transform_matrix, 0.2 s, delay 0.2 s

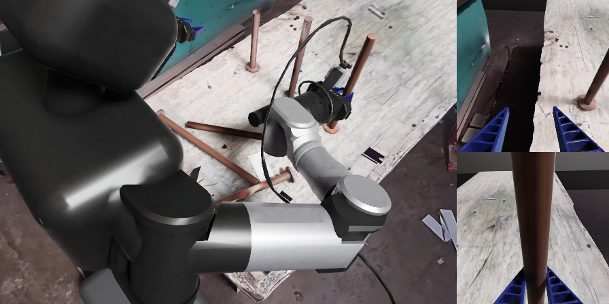R 595 -132 171, 97 0 -25, 0 -100 1, 22. L 455 345 184, 92 13 -37, 14 -99 -1, 51. Camera -13 -351 824, 33 39 -86, 75 -66 -1
right matrix: 0.253 -0.001 0.968 0.595 0.007 -1.000 -0.003 -0.132 0.967 0.007 -0.253 0.171; gripper: 0.022
left matrix: 0.371 0.139 0.918 0.455 0.040 -0.990 0.134 0.345 0.928 -0.013 -0.373 0.184; gripper: 0.051

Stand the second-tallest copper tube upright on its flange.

right matrix: 0.254 0.001 0.967 0.595 0.008 -1.000 -0.001 -0.131 0.967 0.008 -0.254 0.171; gripper: 0.052
left matrix: 0.370 0.138 0.919 0.455 0.040 -0.990 0.133 0.345 0.928 -0.012 -0.372 0.184; gripper: 0.052
